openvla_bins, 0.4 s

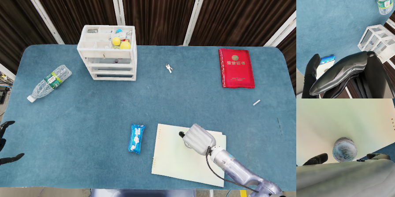R 183 169 781, 3 28 96, -79 -59 19, 80, tips -5 81 130, -13 145 142, -18 79 85, -37 77 79, -49 76 65. L -439 138 638, 53 -22 82, -17 -97 -15, 102, tips 18 68 139, 24 157 142, 28 79 84, 40 79 69, 58 77 63. Camera 862, 0 -36 -93

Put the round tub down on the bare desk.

130 130 129 127 128 129 216 128 128 128 128 128 128 128 128 128 128 128 128 128 128 128 128 128 128 128 128 128 255 128 128 128 128 128 128 128 128 128 128 128 128 128 128 128
